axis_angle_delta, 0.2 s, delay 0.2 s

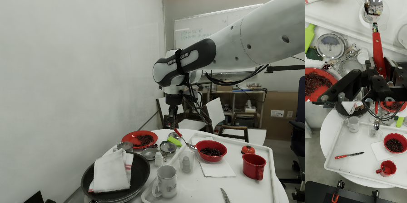R 693 -17 242, 9 -2 -100, -31 95 -5, 17. Camera 392 564 534, 56 -79 -25, -83 -56 -7

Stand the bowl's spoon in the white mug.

position: 0.5 5.6 1.5; rotation: 0.28 -0.84 -0.46 11.3; gripper: 0.0
